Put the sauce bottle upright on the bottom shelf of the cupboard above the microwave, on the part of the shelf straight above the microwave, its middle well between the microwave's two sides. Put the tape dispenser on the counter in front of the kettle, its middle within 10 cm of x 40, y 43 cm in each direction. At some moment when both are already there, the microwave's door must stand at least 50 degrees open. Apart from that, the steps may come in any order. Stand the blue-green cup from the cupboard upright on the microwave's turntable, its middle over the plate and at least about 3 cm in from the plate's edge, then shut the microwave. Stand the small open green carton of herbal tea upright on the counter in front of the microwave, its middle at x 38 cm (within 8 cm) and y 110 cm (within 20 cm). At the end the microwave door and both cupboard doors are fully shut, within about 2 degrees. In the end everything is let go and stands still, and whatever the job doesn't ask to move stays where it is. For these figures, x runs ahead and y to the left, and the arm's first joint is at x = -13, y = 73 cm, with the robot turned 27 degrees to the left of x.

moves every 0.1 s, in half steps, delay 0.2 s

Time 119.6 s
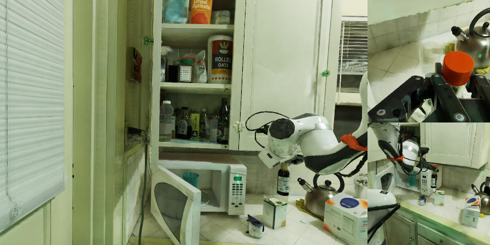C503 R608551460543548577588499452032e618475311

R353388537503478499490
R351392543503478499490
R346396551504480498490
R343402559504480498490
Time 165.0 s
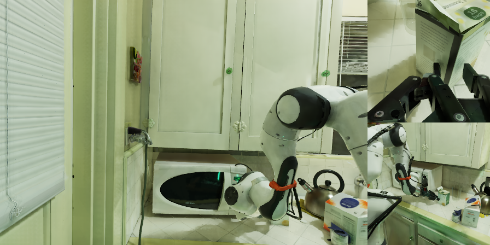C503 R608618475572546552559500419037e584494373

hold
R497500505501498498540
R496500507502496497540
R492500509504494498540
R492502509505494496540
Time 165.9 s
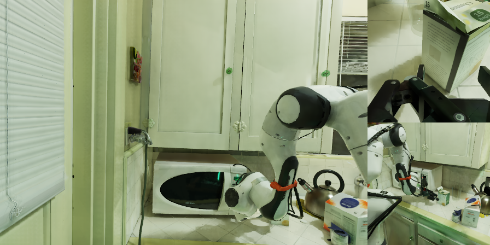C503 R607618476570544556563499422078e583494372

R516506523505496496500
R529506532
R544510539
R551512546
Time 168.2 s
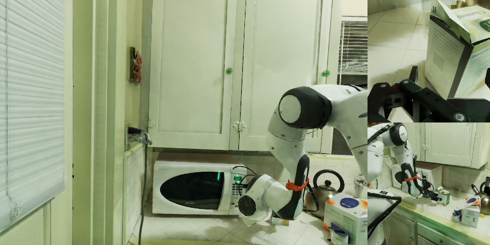C503 R610618480559540570577498436089e586493373

R498500503
R499500504
R499500504
hold
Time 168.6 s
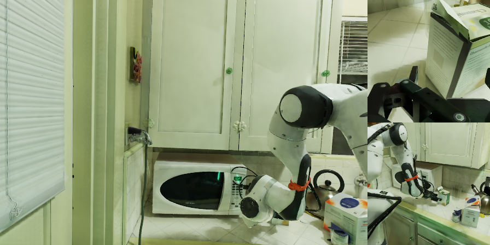C503 R610618480558540571578498437089e586493372

hold
hold
hold
hold
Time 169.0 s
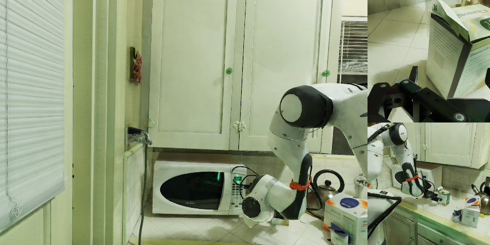C503 R610618480557540572579499438089e586493372

hold
R508502513
R518502524
R526502537
R531504547499500502500
R534508554
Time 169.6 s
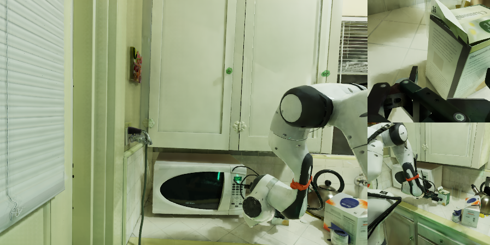C503 R611618481556540572579499439089e587493372

R534512557
R535518559
R532522560498498499500
R526524551
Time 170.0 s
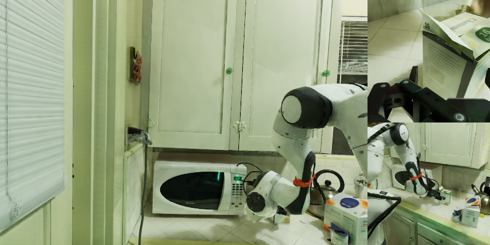C503 R616616486556541572579502438089e588493374

R520524542
R512522532
R505520525
R503520521498500499495
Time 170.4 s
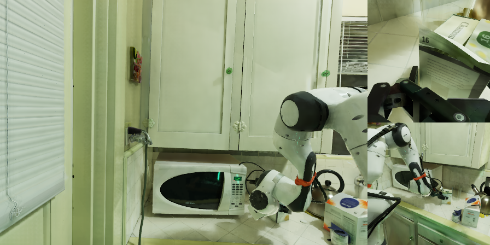C503 R619616490556541572579501439089e589495376

R501520520498500499495
R502520518498500499492
R502520518
R500518514498500499492
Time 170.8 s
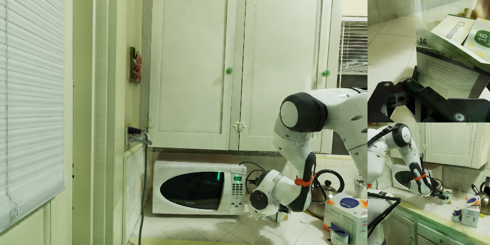C503 R619616491555541573579501439083e589496377

R500516507497500501495
R497514501497500501460
R493510496497500501463
R493510493497500501463
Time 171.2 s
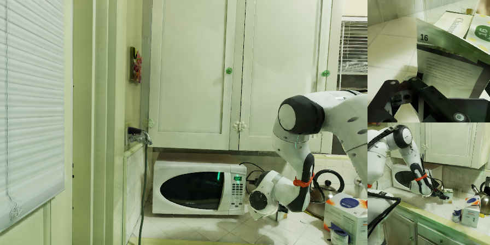C503 R620617493556540573579501439074e589497378

R493510493497500501463
R493510493
R493510493
R493510493
R493510493
R493510493
R493510493
R489492483
R487476477
R474466452
R462456427
R445448399
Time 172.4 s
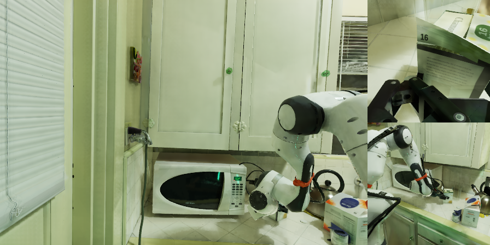C503 R619617493555541573579501439074e589497377

R432440378
R412430372501502496490
R397424374502500494490
R377422385503498492490
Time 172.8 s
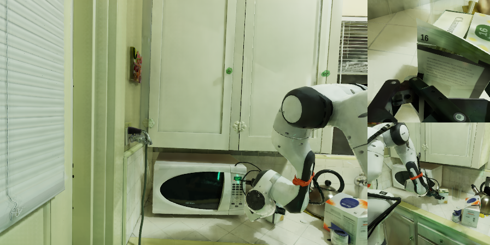C503 R610616484553544573580502441074e588492372

R366420394503496492490
R358426403503496492490
R356432409503494492490
R357444415503494492490
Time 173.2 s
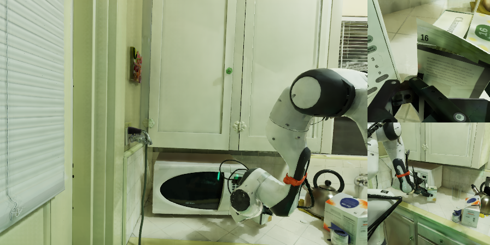C503 R588610471550544575583503444074e585486361

R360454421503494492490
R370476432501494491490
R375492446501494491490
R405510466501496491490
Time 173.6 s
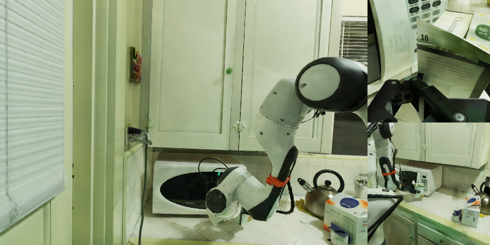C503 R561606461545543578586503449074e580484355

R431528481501500491490
R467542492501502491490
R488546497503506492490
R501544498504506493490
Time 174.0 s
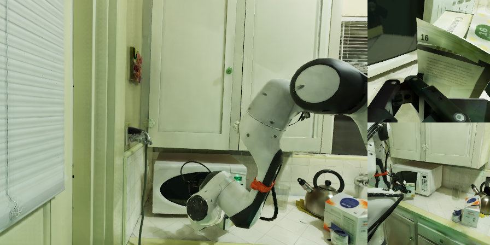C503 R544609455540544581589503455073e574486355

R507538497506508494490
R507518497508506496490
R505502496509504497490
R506500494507504497490
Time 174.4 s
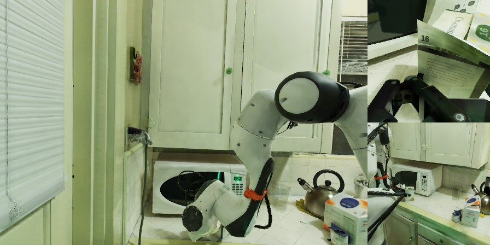C503 R542617455541545579589500454073e570491359

R506498494507504497490
R506498494507504497490
R507498493504504498490
R507498493504502498516
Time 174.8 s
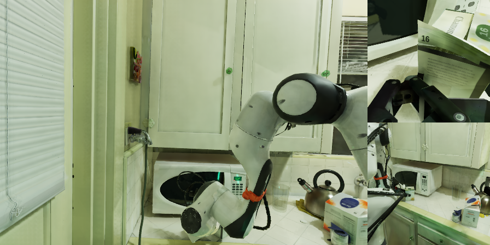C503 R542617456542543580588500453073e569492360

R507500493503502499516
R506500494501502498516
R506496494501502498510
R504490498
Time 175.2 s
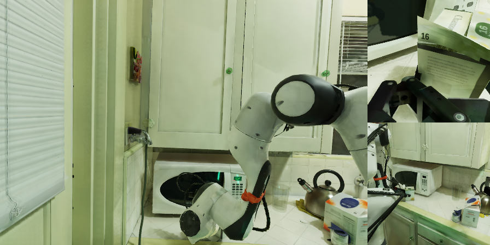C503 R542618455543542580588501453083e568492360

R503486499
R503486499
R503488499
R503488499
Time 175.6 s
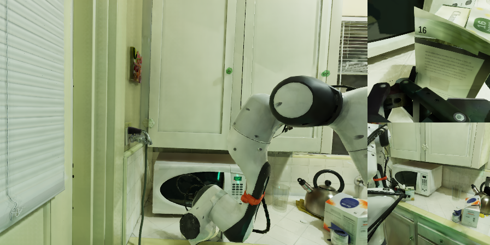C503 R543619455543541580588500452089e567493360

R501490498
R501492498
R502496497
R502500497
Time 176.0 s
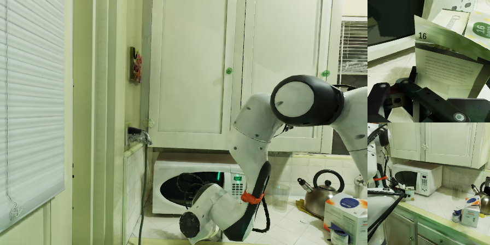C503 R543617455544541580588501452089e568493360

R502502497
R502502497
hold
hold
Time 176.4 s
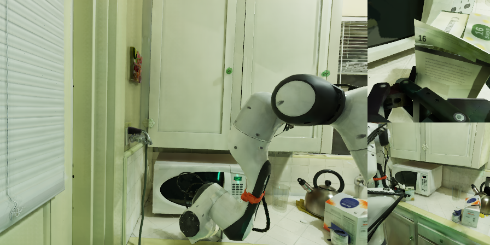C503 R543617455544541580588501452089e568492360

hold
hold
hold
hold
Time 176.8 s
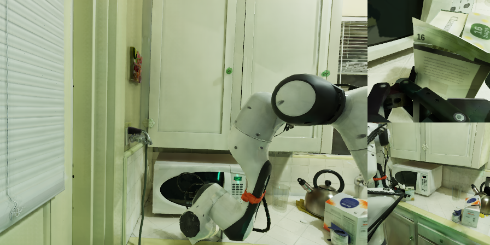C503 R543617455544541580588501452089e568492360

hold
hold
R488492482
R477482466
R461468443
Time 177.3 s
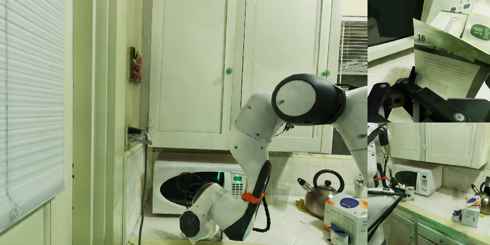C503 R543617455544541580588500452089e568492359

R451454426
R441436408
R439426397
R448430408
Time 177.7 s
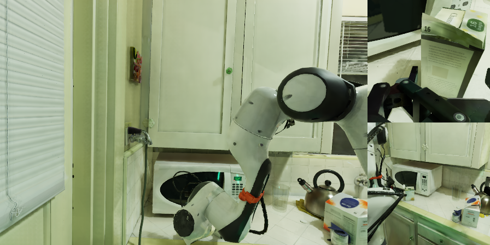C503 R537614447543543579588501452089e568490355

R462438424
R483460457
R498478482
R507490497
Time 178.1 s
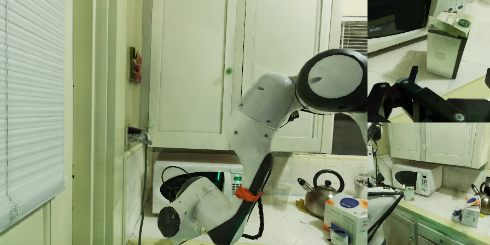C503 R527604432543542580588501453089e570485347

R506496502
R505496503
R501496503
hold
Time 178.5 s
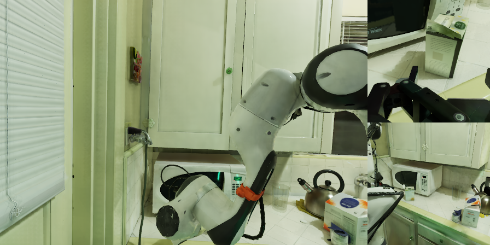C503 R528603432543542580588500452089e571484346

hold
hold
R496500502
R498500503
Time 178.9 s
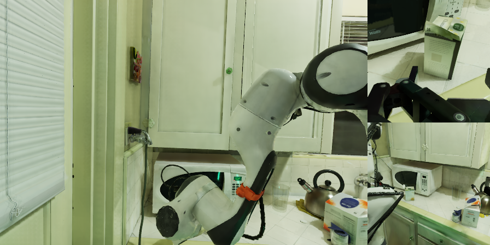C503 R529602431544541580588500452089e571484346

R498500503
R498500503
R496500502
R496500502
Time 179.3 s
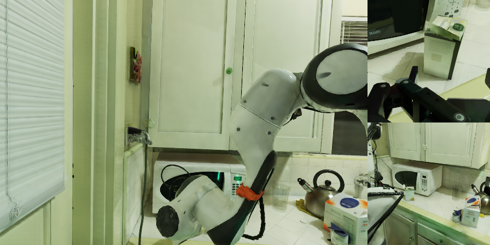C503 R529602432544541580588500452089e571484346

hold
hold
hold
hold
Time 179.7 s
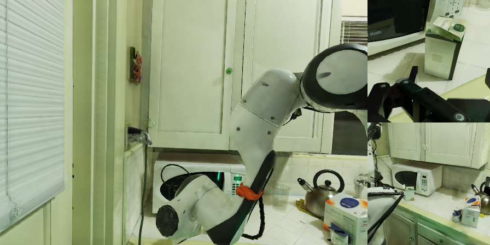C503 R528602432544541580588501452089e571484346

hold
hold
hold
hold
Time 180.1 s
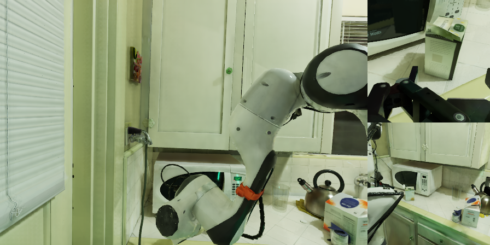C503 R528602432544541580588501452089e571484346

hold
hold
hold
hold
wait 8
done
